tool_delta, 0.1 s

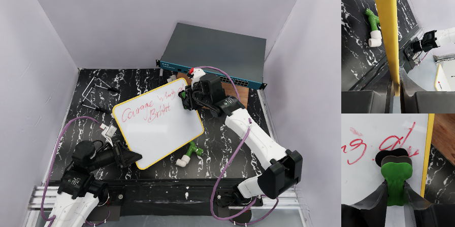R 74 704 477, -53 58 63, 83 17 54, 22. L -122 739 246, 86 22 46, 44 -78 -45, 4. Camera 953, 0 86 50, 100 -1 0

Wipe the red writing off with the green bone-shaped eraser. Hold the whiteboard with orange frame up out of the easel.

R502429502502498498478 L500500500500500500496
